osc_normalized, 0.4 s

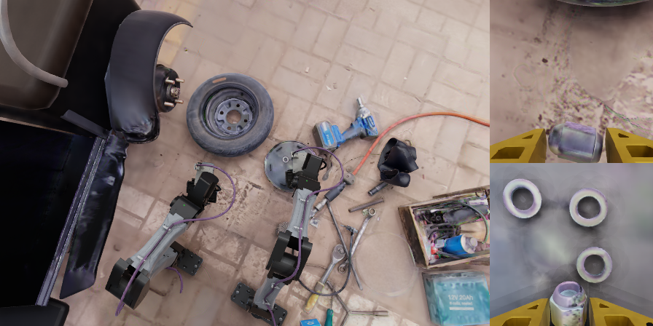R 475 -63 28, 27 23 -94, 58 -81 -3, 19. L 275 200 105, 47 21 -86, 38 -93 -2, 31. Camera 197 -24 1295, 17 12 -98, 50 -86 -1

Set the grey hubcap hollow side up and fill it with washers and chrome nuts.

[-0.003, -0.001, 0.003, 0.000, 0.004, 0.007, 1.00, 0.173, -0.241, 0.036, -0.044, 0.082, -0.183, 1.00]
